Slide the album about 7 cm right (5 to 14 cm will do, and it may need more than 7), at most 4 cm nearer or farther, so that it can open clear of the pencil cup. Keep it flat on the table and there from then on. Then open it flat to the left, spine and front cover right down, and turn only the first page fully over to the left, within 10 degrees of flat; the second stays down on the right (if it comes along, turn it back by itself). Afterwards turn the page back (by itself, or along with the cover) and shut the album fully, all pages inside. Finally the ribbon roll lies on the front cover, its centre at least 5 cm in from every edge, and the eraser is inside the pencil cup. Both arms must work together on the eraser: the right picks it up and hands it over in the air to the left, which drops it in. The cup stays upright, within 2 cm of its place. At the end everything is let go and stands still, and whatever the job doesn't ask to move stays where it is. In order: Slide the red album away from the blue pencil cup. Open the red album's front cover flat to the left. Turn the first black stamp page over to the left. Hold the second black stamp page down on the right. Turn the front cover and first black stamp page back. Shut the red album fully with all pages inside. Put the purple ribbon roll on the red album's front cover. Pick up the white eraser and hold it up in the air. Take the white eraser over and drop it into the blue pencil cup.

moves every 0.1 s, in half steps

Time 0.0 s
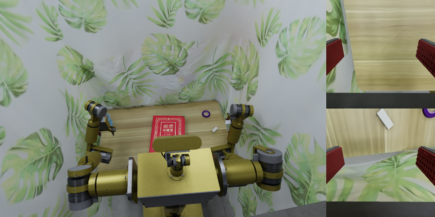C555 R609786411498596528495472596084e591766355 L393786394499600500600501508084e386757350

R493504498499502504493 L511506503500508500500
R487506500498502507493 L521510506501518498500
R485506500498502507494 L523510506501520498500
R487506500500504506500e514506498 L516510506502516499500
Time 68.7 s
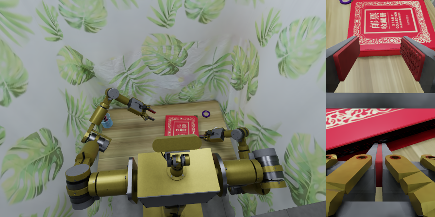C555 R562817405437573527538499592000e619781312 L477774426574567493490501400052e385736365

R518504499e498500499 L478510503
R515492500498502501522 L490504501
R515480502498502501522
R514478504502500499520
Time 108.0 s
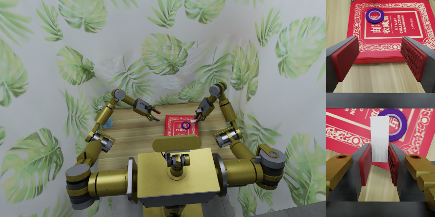C555 R552791426466593489472501596020e602748375 L486777427574567493491500400053e391737366

R473500500499506504500 L506502500
R473498500499506504500 L506502500
R472498498501506504500 L506500500
R472498498501506504500e505506496 L506500500
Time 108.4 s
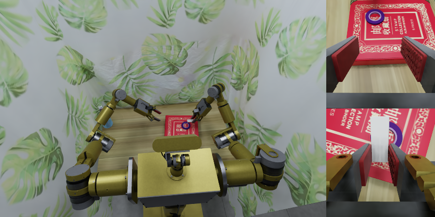C555 R546790426462592491477500597020e600749374 L487778427574567493491500400053e391737367

R475498499499506504500e510502499 L506502500
R477500501499506504500 L506502500
R475500499499506504500 L508500500
R472498498499506504500 L508500500
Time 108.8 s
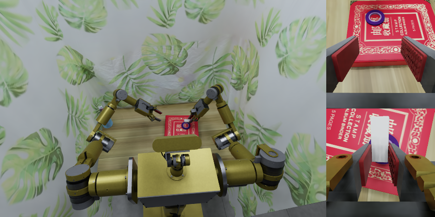C555 R541790426459591492482500598020e600750374 L489778427574567493491500400053e392737367

R472498498501506504500 L506500500
R472498498501506504500e505504496 L506502498
R472500498499506504500e510502499 L506502498
R475500499499506504500 L506502500
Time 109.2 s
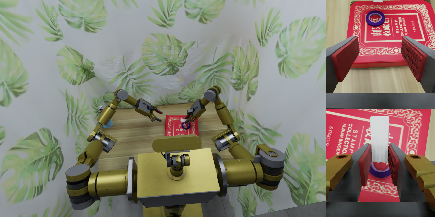C555 R534790426455589494487499599020e599751373 L490778427574567493491500400053e393737367

R477498499499506504500 L506500500
R475498499499506504500 L506500500
R472500498499506504500 L506500500
R472500498501506504500e508502498 L506500500
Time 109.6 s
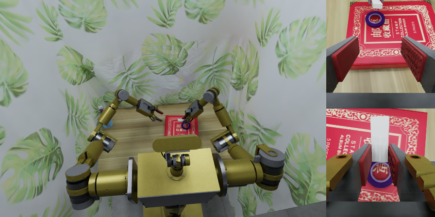C555 R528789426452587497492499600020e598752371 L491779427574567493491500400053e394737367

R472498498501506504500e513500500 L506500500
R475500499499506502500 L506502500
R475498499499506504500 L506502500
R475498499499506504500 L506500498
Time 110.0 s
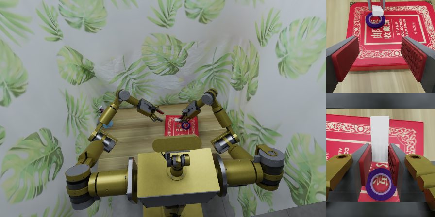C555 R523789426449586499497499600020e599753371 L492779427574567493491500400053e395737367

R475500499499506504500 L506500498
R477498499501506504500e511500501 L506502500
R480500498e516498504 L506500500
R485500498501504502500 L504500499
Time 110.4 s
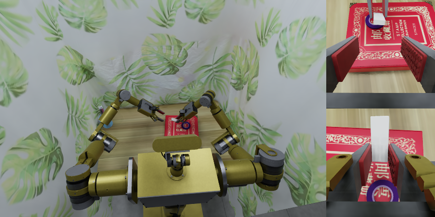C555 R517788425447585501501499600020e599753370 L493779427574567493491500400053e395737367

R483498499 L504500501
R485500498499502502500 L504500501
R487500500499504502500 L504500499
R487500500e511498503
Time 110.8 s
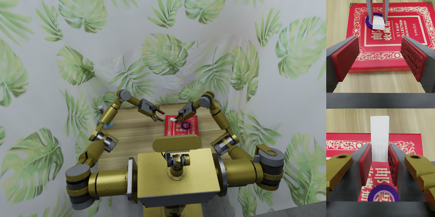C555 R515788426445584502504500600020e598754370 L494779427574567493491500400053e396737368

R487500500501502502500e514498504 L504500499
R492500500
R494500500501502502500 L502500501
R492500500
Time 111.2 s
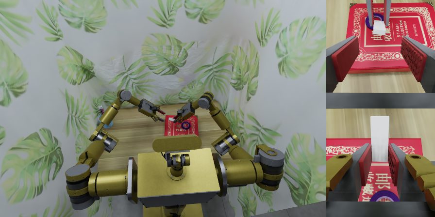C555 R512788425444583503505499600020e599754370 L495779427574567493491500400053e396737368

R493500498498502501500 L502502499
R494500500
R494500500501502502500 L502500499
R496498499
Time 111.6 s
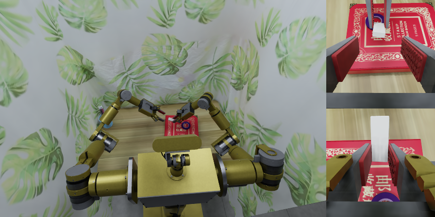C555 R512788425444582504507500600020e599754370 L495779427574567493491500400053e396737368

R496500499e509498503
R494500500e509496503 L502500499
R496500499
R496500501500502500500
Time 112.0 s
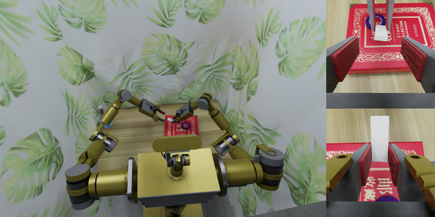C555 R510788425443582504507500600020e599754370 L495779427574567493491500400053e396737368

R496500501 L502500499
R496500499
R496500499501502502500 L502500501
R496500499
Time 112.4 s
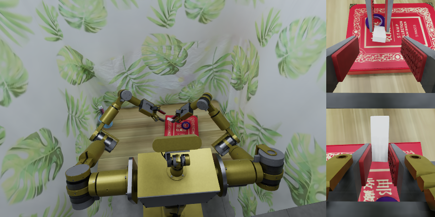C555 R509788425443582505508500600020e599754370 L495779427574567493491500400053e397737368

R496500499
hold
hold
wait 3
L506506498
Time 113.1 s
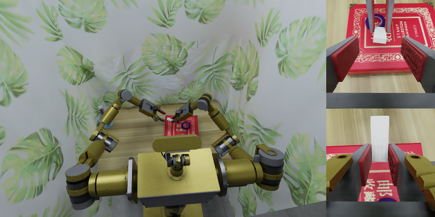C555 R509788425443582505509500600020e599754369 L496779427574567493491500400053e397737368

L512510498
L512510498
L510510499
L508508498
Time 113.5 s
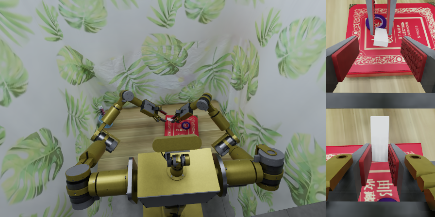C555 R509788425443582505509500600020e599754369 L498781427574567494491500400053e398738368

L508508498
L508508500
L506506498
L506506498
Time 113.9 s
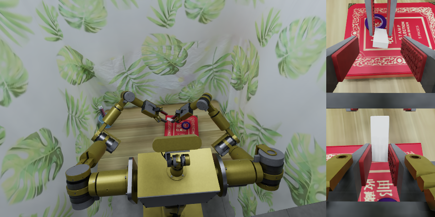C555 R509788425443582505508500600020e599754369 L499783427574567493491500400053e399738368

L506506500
L504504499
L504502499
L504504499
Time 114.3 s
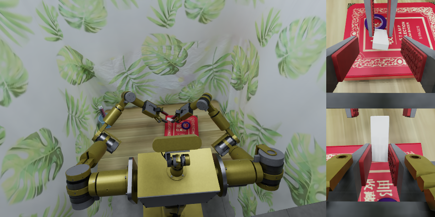C555 R509788425443582505508500600020e599754369 L500783427574567493491500400053e400739367

L504504499
L504504499
L504502499
L504502499
